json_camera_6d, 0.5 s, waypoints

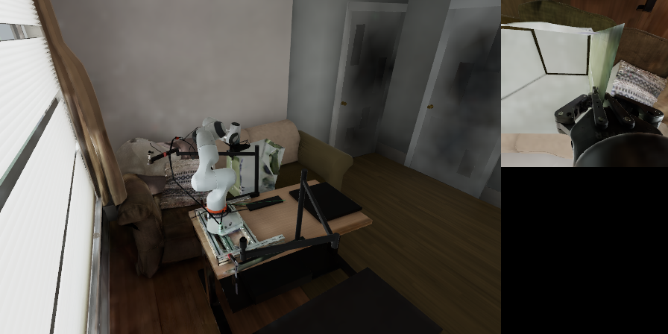R -149 -72 2265, -10 76 64, -83 29 -48, 6. Camera 1362, 0 -89 -46
{"arm": {"position": [-0.149, -0.072, 2.265], "rotation": [0.549, 0.582, -0.600, -0.829, 0.290, -0.477], "gripper": 0.006}}

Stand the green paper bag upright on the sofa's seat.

{"arm": {"position": [-0.161, -0.074, 2.279], "rotation": [0.554, 0.601, -0.576, -0.824, 0.299, -0.480], "gripper": 0.000}}
